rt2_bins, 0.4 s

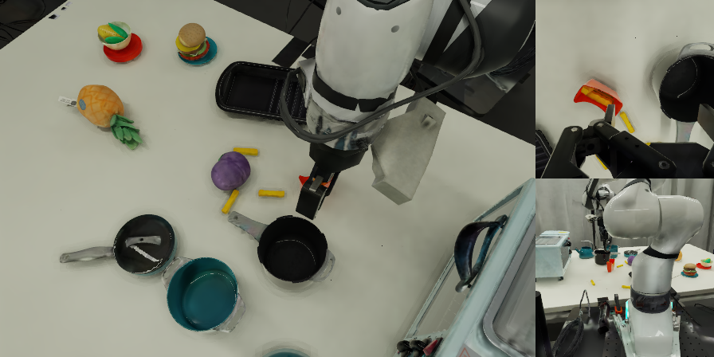R 673 217 163, 5 4 -100, 95 31 6, 88. Camera 890 335 665, -30 -34 -89, -74 68 -1

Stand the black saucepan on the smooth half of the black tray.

0 137 133 119 127 129 116 0
